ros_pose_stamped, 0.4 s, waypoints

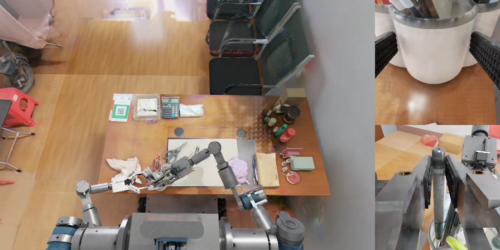R 246 126 200, -43 82 -37, 88 47 2, 13. L 298 182 51, 25 -91 -34, -96 -27 0, 74. Camera 55 -37 1365, 41 0 -91, 1 -100 0
right_pose: {position: {x: 0.2459, y: 0.1257, z: 0.2001}, orientation: {x: -0.420, y: -0.713, z: -0.294, w: 0.477}}
right_gripper: {position: 0.0132}
left_pose: {position: {x: 0.2984, y: 0.1819, z: 0.0506}, orientation: {x: 0.651, y: -0.496, z: 0.458, w: 0.347}}
left_gripper: {position: 0.0737}

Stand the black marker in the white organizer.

right_pose: {position: {x: 0.2464, y: 0.1236, z: 0.1853}, orientation: {x: -0.422, y: -0.714, z: -0.292, w: 0.477}}
right_gripper: {position: 0.0000}
left_pose: {position: {x: 0.2984, y: 0.1818, z: 0.0506}, orientation: {x: 0.651, y: -0.496, z: 0.457, w: 0.348}}
left_gripper: {position: 0.0553}
